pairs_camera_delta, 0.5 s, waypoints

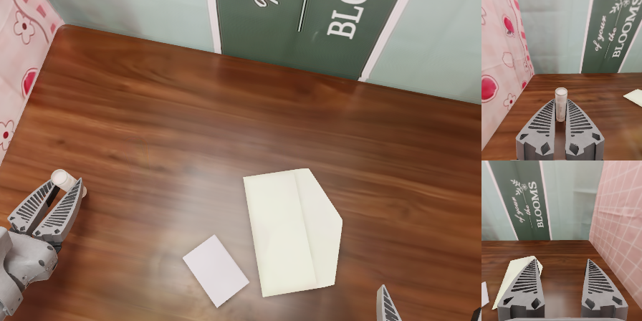R 255 195 553, 19 -73 66, 98 21 -5, 119. L -290 41 690, 24 -69 68, 96 25 -9, 26. Camera 745, 0 -33 -94

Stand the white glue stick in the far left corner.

R: grip=-1 | L: position x=-4 y=-72 z=+17 rotation rx=+0.0 ry=-2.1 rz=-5.3 grip=-11
